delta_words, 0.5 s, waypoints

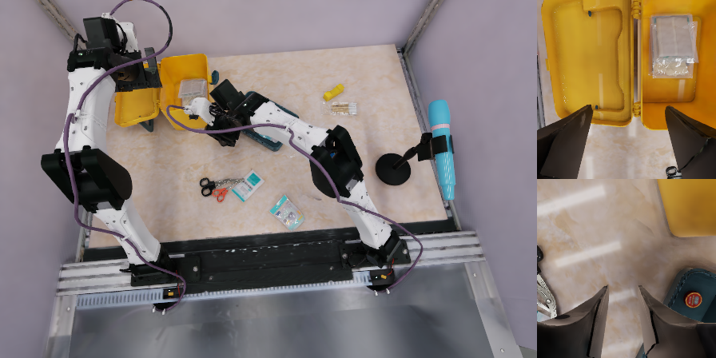R -158 771 416, -62 77 13, 21 0 98, 36. L -375 648 529, -7 78 62, 99 0 12, 84. Camera 840, -1 94 34, 100 2 0

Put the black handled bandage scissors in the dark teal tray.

R left 44 down 2 near 106 ccw 22 close 1 L right 0 tipaway 0 close 1
